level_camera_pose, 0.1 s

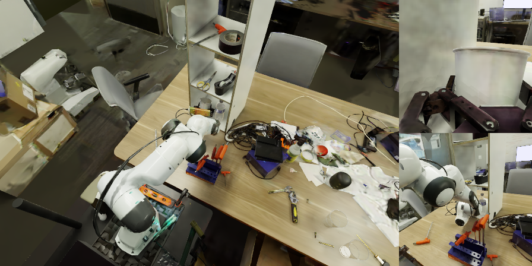R 56 1152 1012, 20 8 98, 98 -1 -20, 78. Camera 1236, 1 83 55, 100 -1 0
R514788503520508598598499480078

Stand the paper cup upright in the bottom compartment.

R513790501518510598598500482078
